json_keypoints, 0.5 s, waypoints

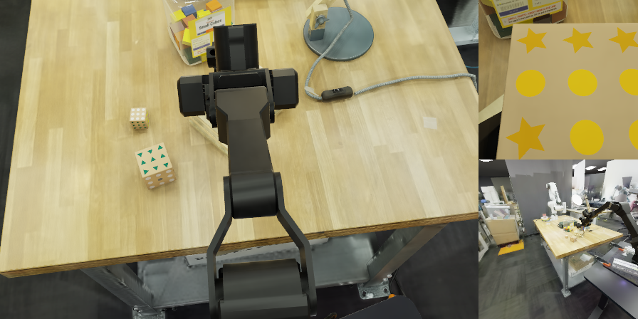R 581 -173 107, 66 -20 -72, -29 -96 0, 65. Camera 131 -24 743, 44 -14 -89, -35 -93 -3
{"arm": {"points": [500.9, -149.3, 193.2, 592.7, -132.8, 106.7, 568.5, -214.0, 106.9]}}

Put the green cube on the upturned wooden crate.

{"arm": {"points": [502.4, -149.1, 189.5, 588.7, -152.3, 103.2, 575.6, -194.9, 103.3]}}
